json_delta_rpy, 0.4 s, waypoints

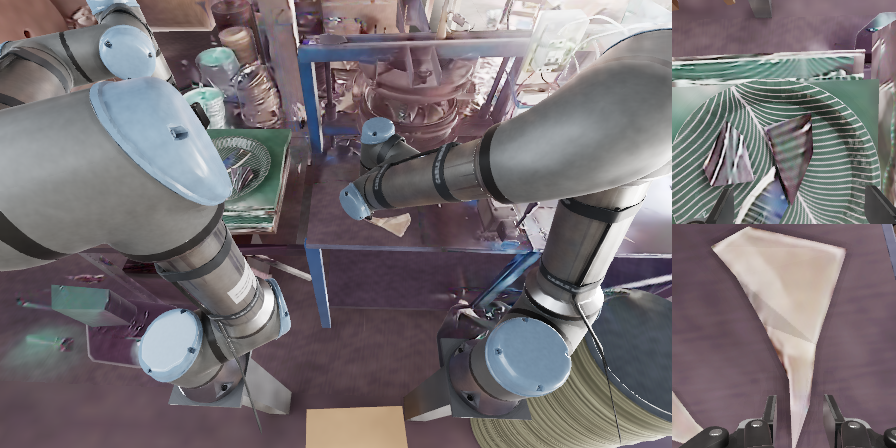R 456 -69 10, 0 -1 -100, -95 33 0, 35. L 483 418 263, 0 -1 -100, 2 100 -1, 87. Camera -130 -6 760, 58 5 -81, 4 -100 -3

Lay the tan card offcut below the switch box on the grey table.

{"right": {"position": {"x": -2.2, "y": -1.2, "z": -23.4}, "rotation": {"roll": -0.1, "pitch": 0.1, "yaw": 0.0}, "grip": 0.41}, "left": {"position": {"x": -0.1, "y": 0.0, "z": 0.1}}}
